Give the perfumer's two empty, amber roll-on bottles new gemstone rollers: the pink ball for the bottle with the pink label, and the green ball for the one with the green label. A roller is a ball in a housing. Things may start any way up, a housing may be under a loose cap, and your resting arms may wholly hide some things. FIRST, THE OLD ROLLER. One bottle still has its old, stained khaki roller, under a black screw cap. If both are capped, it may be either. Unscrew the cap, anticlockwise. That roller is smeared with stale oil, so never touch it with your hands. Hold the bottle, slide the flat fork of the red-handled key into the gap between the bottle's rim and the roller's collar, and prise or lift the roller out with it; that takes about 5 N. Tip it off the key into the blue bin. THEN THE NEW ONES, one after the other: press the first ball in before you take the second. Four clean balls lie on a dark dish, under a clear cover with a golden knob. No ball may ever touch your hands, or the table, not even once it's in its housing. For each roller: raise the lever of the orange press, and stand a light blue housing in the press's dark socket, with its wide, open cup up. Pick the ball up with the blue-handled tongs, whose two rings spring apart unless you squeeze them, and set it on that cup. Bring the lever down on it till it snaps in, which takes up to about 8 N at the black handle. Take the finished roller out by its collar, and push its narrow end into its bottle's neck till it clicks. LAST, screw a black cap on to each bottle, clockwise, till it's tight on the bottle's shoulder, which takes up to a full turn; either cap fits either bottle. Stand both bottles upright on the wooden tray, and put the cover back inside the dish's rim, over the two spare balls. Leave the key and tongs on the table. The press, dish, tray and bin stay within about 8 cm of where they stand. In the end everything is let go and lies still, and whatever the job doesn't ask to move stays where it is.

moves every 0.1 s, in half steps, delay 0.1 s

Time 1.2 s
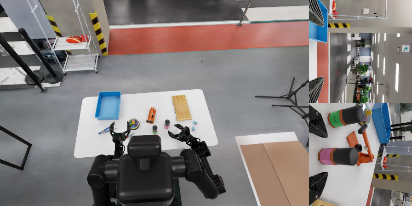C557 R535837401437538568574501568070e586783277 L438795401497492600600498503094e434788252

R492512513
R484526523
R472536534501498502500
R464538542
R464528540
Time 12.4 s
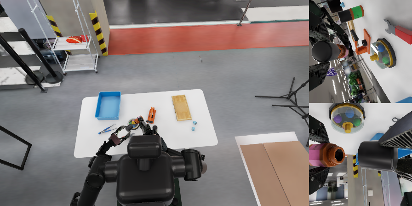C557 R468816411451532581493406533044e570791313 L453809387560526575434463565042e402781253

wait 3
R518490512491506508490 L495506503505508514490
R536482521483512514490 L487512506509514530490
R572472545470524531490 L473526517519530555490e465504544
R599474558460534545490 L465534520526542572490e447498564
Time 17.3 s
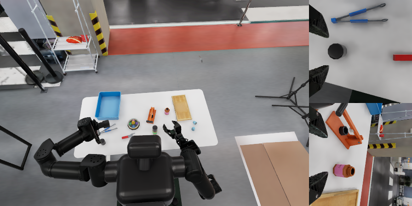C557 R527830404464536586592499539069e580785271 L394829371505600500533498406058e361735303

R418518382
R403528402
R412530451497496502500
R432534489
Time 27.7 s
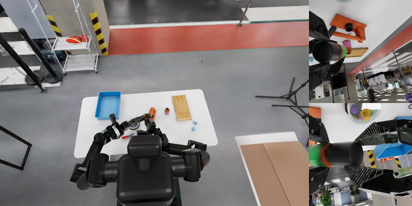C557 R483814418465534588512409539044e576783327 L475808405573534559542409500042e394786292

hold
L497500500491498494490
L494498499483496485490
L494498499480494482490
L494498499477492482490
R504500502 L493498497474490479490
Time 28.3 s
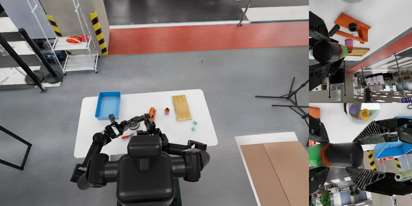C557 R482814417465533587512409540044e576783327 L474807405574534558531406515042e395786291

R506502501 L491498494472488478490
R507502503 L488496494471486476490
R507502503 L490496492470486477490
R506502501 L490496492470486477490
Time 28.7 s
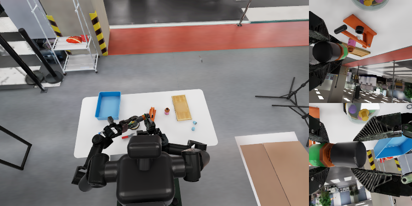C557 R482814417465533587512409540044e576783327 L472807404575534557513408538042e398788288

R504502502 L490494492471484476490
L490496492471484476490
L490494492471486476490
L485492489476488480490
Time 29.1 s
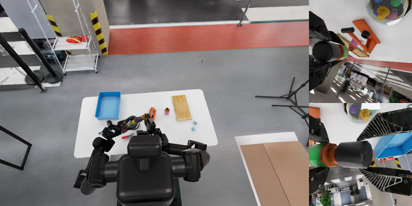C557 R482814417465533587512409540044e576783327 L471806402575534557493418557042e401789283

L480488485480490482490
L468486476484492487490
L458482471486492490490
L470488482494496495490
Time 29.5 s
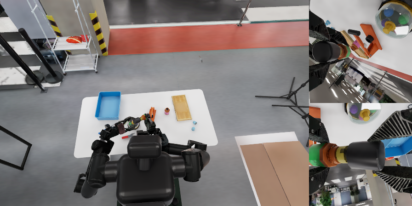C557 R482814417465534587512409540044e576783327 L465803398575533558481428566042e402789279

L488496494
hold
hold
hold
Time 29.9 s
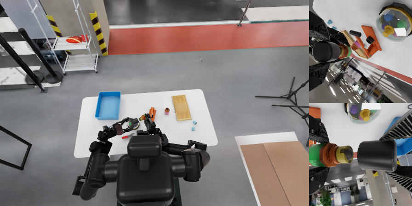C557 R482814417465534587512409540044e577783327 L464803397575533558480428567042e400788277

R499494508494498512490 L496510498511508512490
R495490518487496526490 L497518495522516524490
R505476521471494549490 L494536492538532544490
R513468518458492566490 L496546488552546557490
R533454509450494571490 L491552487557554560490
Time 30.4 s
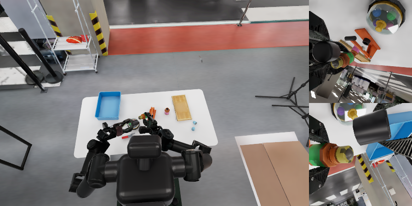C557 R480813419448538576535428560044e582782322 L463809395576540551516412545042e393785283

R541456496444494570490 L491548484559560561490
R548458474440496564490 L489546484558564559490
R554464462438496558490 L489540484554568557490
R546472461454496539490 L488534479552572557490
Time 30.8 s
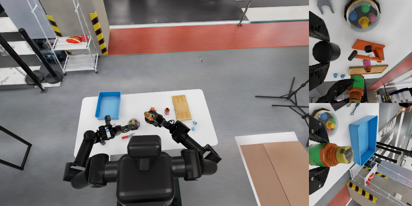C557 R487806413426539555553483583044e590781313 L461821390576555535562422490042e384777296

R539480468469498526490 L490528475550576555490
R516490477485498513490 L490524468545580551490
R504496492 L490524461541584552490
R497496495 L486524456538588551490
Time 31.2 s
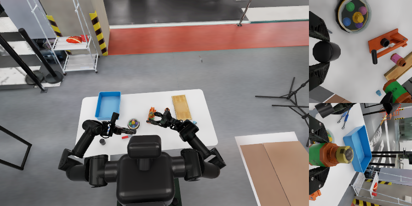C557 R492804409422537550554499584044e593780308 L457828385565574517563460433042e378767308

R495496493 L488522452533590550490
R495496493 L483522448528592551490
R495498493 L482520447525592551490
R498498497 L478520444523592550490
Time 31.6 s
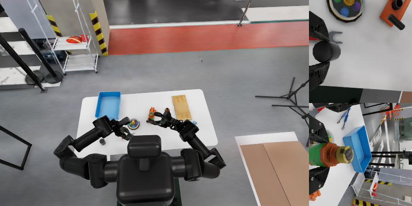C557 R492803409422537550553500585044e593780308 L453832376539592501515495401042e374755319

L477518443520594550490
L478516447515586546490
L478514452511576544490
L485530469508548529490
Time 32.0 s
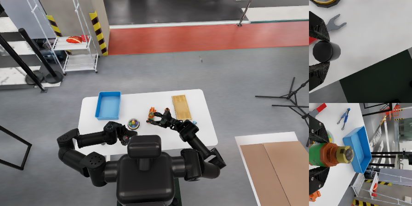C557 R492803409421537549553500585044e593780308 L447836367506600499456502410042e375748328

L493548480503528515490e516516513
L494548492500512507490e513524501
L499540491
L500522497500500500517
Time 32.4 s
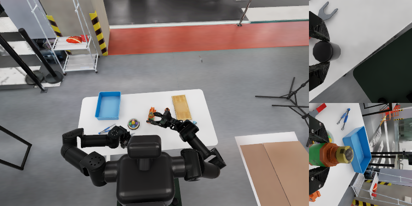C557 R492803409421537549553500585044e593780308 L447844365499600500446500416042e378749330

L500510497500500500517
L502502499500500500515
L500502500500500500508
hold
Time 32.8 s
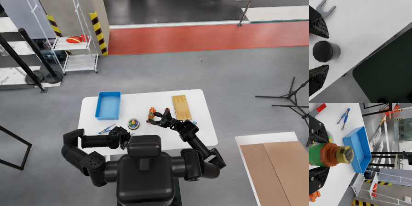C557 R492803409421537549553500585044e593780308 L447845364499600500446500416057e378750330

hold
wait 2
L500478500
L500456500
L500426507500496497500
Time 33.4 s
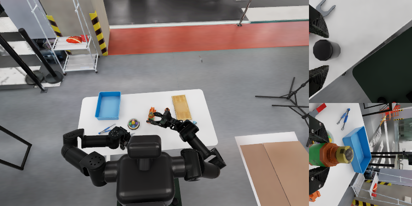C557 R492803409421537549553500585044e593780308 L446841364499600500446499416058e377748330

L500410510499494496500
L490432524492474479485
L481462535486454463485
L459488553486432449487
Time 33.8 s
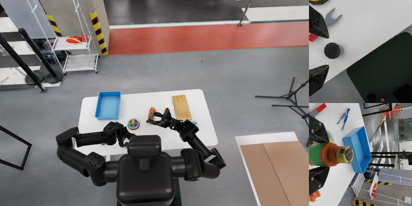C557 R492803409421537549553500585044e593780308 L445829366514599493461499408048e371743323

L456500560487422436494
L445512560493420434500
L441520558503422437500
L452524536504440453500
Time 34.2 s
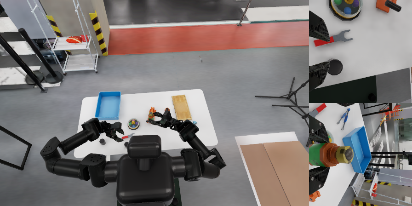C557 R492803409421537549553500585044e593780308 L439829378560579510515502401043e363740306

L459526519503458469500
L485514506501480484500
L488512494499494498500
hold
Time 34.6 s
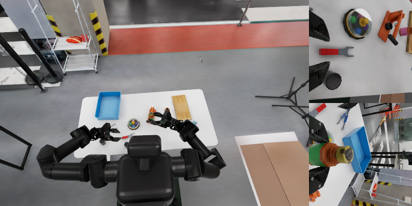C557 R492803409421537549553500585044e593780308 L434833380567571523533500405043e361739300

hold
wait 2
L507516503
L513532505
L522554504
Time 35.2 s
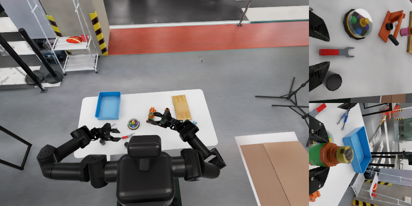C557 R492803409421537549553500585044e593780308 L435836381567571523533501405043e362741301

L525564507
L522560504
L517546503
L507526503499500498460
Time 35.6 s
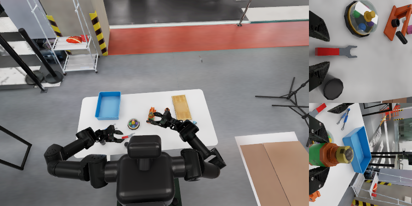C557 R492803409421537549553500585044e593780308 L440846382567571523532501405043e365747305

L503510500499500498460
L498502501500500500466
L502500499500500500484
L502500499500500500484
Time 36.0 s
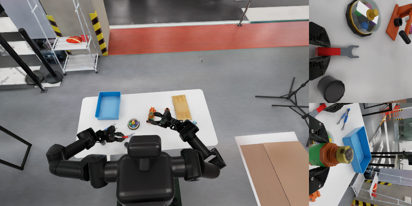C557 R492803409421537549553500585044e593780308 L440848382567570523532500405017e365748305

L502500499500500500484
L500500500
hold
R485488496 L500484500
R472478491 L500466500
R441460478 L502424506
R421452470 L506394508502498496490
R423458470 L511368512507494493490
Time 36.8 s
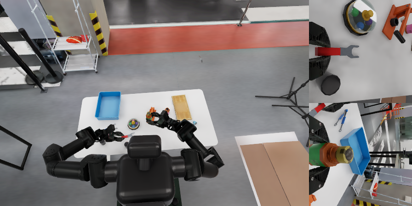C557 R483798405422538550554500584044e590782310 L440836381567570523533499406017e363742302

R442474480 L513362508506492491490
R472492491 L516356509508492490490
R488496496 L517356510509490489490
L517358507509490489490
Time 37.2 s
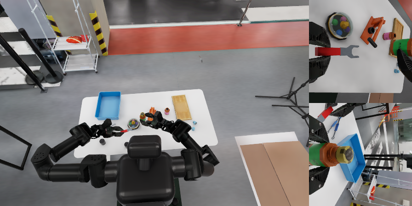C557 R476794402421537549553500585044e585784313 L443809382571564530540499408017e359730295

L516360506509490489490
L526382513509490489490
L533408519509492492490
L542448522505496494490
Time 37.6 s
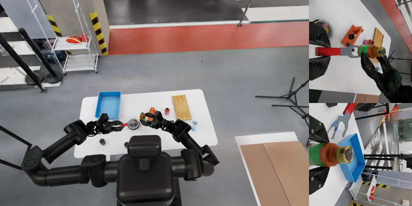C557 R476794403421537549553500585044e585784313 L448787383573557538547499412018e358724290

L545476527
L532492514
L512490506
L501494504
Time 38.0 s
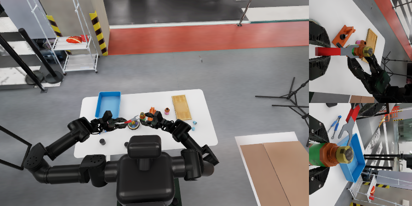C557 R476794403421537549553500585044e585784313 L453785386573556539547499412018e359726294

L501494504
L501496502
L501496502
L501496502
L501496502
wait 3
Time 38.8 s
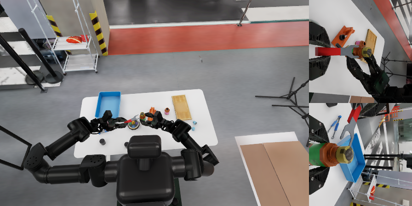C557 R476794403421537549553500585044e585784313 L454784387573556539547500412018e359726295

L511498505
L521496510500500503490
L524496510
L521494510
L516498509
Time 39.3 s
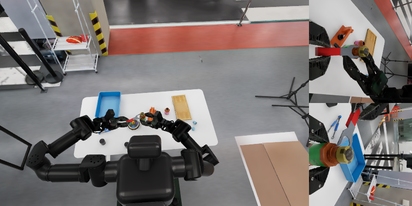C557 R476794403421537549553500585044e585784313 L458783388573557539547500412018e359728298

L514500510
L507502507
L502500503
hold
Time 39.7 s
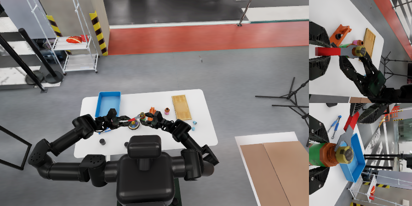C557 R476794403421537549553500585044e585784313 L460783389573557539547500412018e360729300

hold
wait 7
L502510503505500489490
L507518507511500478490
L503532500513500469490
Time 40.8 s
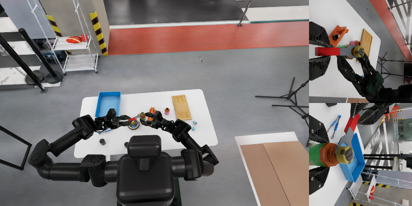C557 R476794403421537550553499585044e585784313 L461783391577549541547501412018e360731299

L500536497514500468490
L500540497513498469490
L503540498513498469490
L506540501512500468490
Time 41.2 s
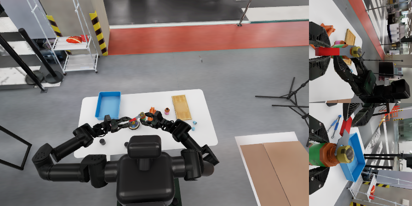C557 R476794403422537550553499585044e585784313 L462788392586524546547502412018e361737299

R498498497 L507538503512500468490
R498498497 L508536501514500471490
R495496496 L508536501513498474490
R494496495 L504530499504498485490
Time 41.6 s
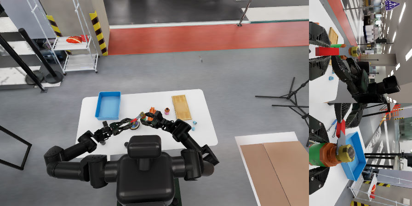C557 R477795404422538550554499584044e585784313 L464791393588499547547502412018e365748303

R493492493 L500522497
R491488494 L498514497
R491486494 L499512498
R491488494 L499512498
R491488494 L499514498
R491488494 L499514498
R491488494 L499514498
R491488494 L498512497
R491488494 L498512497
R491488494 L499514498
R492490496 L499514498
R492490496 L499514498
R491490494 L499514498
R491490494 L499514498
R492490496 L503520500504500492490
R492490496 L507526503509500482490
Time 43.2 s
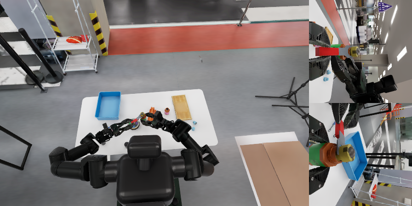C557 R477796404422538550554499584044e585784313 L464792393588493546547502412018e369756305

R493492493 L511534502510498476490
R493492493 L512534504508498477490
R490492492 L510530500504500488490
R490490492 L504524499
